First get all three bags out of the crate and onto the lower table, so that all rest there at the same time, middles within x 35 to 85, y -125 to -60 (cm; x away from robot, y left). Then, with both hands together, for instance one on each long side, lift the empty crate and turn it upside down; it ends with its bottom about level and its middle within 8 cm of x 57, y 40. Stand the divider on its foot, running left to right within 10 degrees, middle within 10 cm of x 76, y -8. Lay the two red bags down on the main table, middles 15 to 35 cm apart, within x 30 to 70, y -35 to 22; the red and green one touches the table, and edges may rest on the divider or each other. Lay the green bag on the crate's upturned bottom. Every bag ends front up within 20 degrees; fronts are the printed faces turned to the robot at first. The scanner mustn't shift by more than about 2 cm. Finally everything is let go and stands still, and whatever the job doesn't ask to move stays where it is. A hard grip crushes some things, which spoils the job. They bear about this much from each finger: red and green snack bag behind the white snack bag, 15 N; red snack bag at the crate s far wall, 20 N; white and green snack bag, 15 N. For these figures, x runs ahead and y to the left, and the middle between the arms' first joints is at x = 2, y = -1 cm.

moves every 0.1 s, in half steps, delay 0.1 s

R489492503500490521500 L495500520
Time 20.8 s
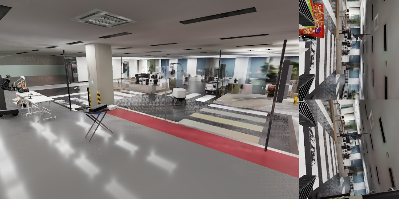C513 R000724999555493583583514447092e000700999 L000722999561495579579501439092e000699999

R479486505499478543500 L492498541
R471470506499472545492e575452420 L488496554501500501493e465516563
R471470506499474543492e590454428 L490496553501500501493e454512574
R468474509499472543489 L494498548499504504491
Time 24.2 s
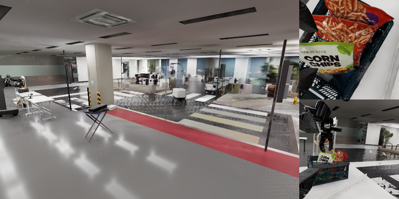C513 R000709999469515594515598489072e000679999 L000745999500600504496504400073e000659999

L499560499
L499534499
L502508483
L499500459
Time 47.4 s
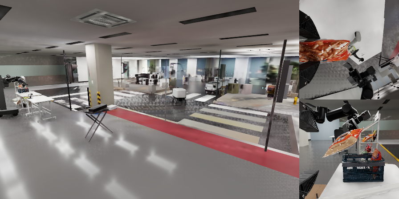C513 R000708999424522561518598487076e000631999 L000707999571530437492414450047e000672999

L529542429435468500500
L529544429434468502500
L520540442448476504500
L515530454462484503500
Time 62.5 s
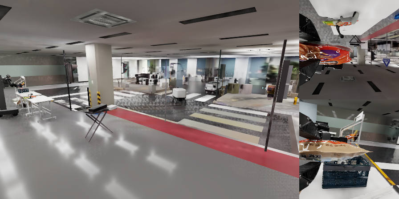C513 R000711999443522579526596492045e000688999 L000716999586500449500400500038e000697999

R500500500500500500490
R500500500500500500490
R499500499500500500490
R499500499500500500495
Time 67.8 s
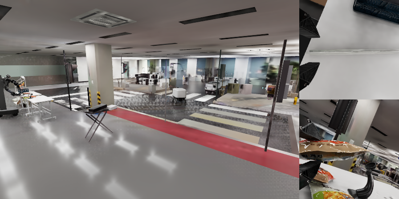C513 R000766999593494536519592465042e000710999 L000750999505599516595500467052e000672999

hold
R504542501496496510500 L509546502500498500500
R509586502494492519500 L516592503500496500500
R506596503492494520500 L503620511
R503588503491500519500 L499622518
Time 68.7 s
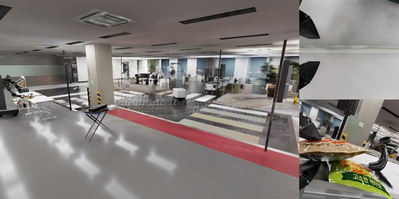C513 R000788999592513538504591459042e000711999 L000782999506599516595499469046e000682999

R490522502497498506536 L497528506501500501487
R491524498496500510536 L496518504501500501487
R494522495495500514528 L499508501500500500487
R493518496494498516512 L497504500500500500487
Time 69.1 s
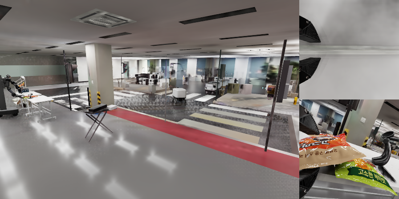C513 R000793999591520537498590457075e000710999 L000787999506598517595500469028e000684999

R487514494495498512500 L499502499500500500487
R487508491497500506500 L499502501500500500487e506494503
R471508479 L506500514503510503489e513484506
R457506467 L517496529506522503491
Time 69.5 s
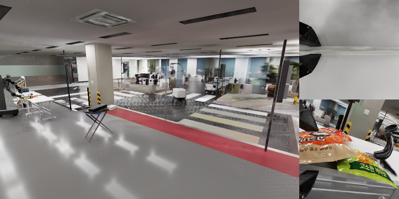C513 R000794999589526537493589455078e000710999 L000788999505598516595500468014e000683999

R445500453501500499500 L529494545509532502493
R444490452503500494500 L531494555513540504494
R445444456505500488500 L534494558514542502495
R453400460508500483500 L530496557513542504500
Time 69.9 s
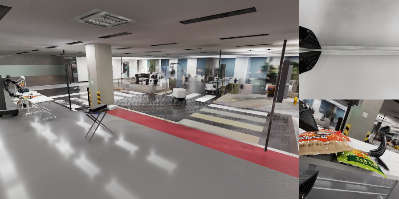C513 R000791999590522538497590456078e000708999 L000786999509597521583504445004e000677999

R459396476482486487500 L531498561514540505500
R463412496457474494500 L533496562513540504500
R465410506450468495500 L533496559513542504504e528480499
R465412506449468497500 L531496561514540505500e528482496
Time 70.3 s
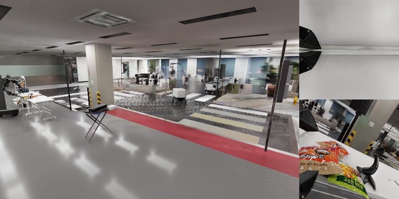C513 R000770999586524546511578438078e000695999 L000786999514595526558514419004e000670999

R464414507449472491495 L534496555511538502500
R461414513450472484495e480400439 L537494558511540502500
R456424528452474481494e482410451 L531496561514540505500
R454432539452474481500 L533496559514542505500
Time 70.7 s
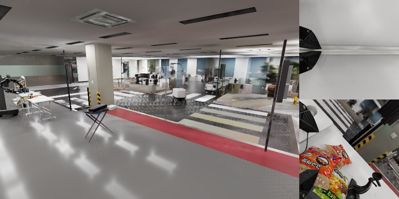C513 R000752999580533551533547418073e000677999 L000786999521594529530522407004e000667999

R452446556455476475500 L531496558513540504500
R455452564457476469500 L530496559513540504500e519494491
R453470576463476469500 L530496557513540504500e517498491
R456480576464478465500 L532496551510538504500
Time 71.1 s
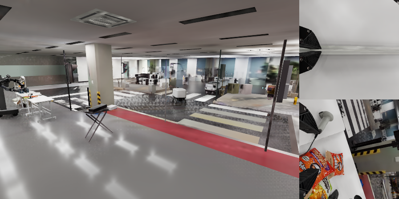C513 R000742999577533554554509417072e000669999 L000786999528592529499531405004e000664999

R459490581468478460494 L532498551512540505500
R462496584473478462494e506530511 L530496559513540504500
R464500584475478459494e513536512 L527498557513540504500e507512493
R463502585478474456500 L527498557513540504500e504520490
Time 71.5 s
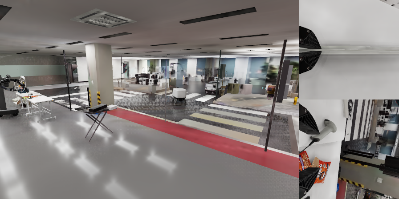C513 R000740999577524560564476427067e000673999 L000785999533590527472537411004e000664999

R466504582481474456500 L525502541507534504500
R468502579484474455500 L520500537507528504500
R468502579487472455500 L511500532507520501500
R466502580491472454500 L507502525506514503500
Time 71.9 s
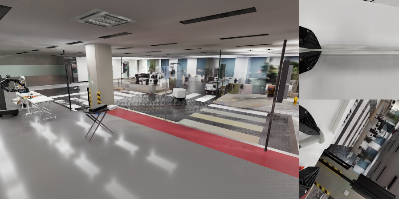C513 R000740999568508573564444447065e000683999 L000785999538589524451542423004e000667999

R464504578492470455494 L502504513503508503500
R463508580492466455494e558544528 L500500506e490512502
R461510576495464455495e569540531 L496502502500500500518e486510506
R457512574498462458500 L500502494496498499518
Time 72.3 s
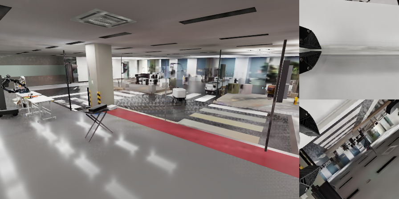C513 R000741999544491589548418468060e000693999 L000785999538589525447543427007e000670999

R454516572498460460500 L507496501497500500515
R454516572497460462500 L511490515500500500506
R448520569498456463500 L511488521
R444522565498454466500 L508492518
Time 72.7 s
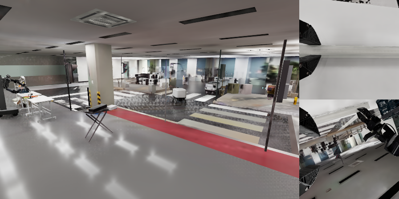C513 R000745999515486598532407481059e000699999 L000783999539589524447543427021e000670999

R444526562497452468500 L499480507
R439526561496452469500 L489466501
R438528560493450472500 L472438486e441440562
R435526560492448474500 L462418471e421426569
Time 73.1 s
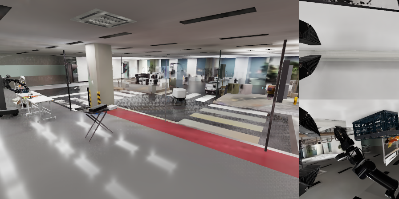C513 R000752999472492596511401495059e000702999 L000777999537589526447543427021e000664999

R453518549495458479500 L465396458489476485505
R466510537496470486500 L464384462486454474505
R481508518497486492500 L449386470485446472508
R495500506 L447390466486446471506
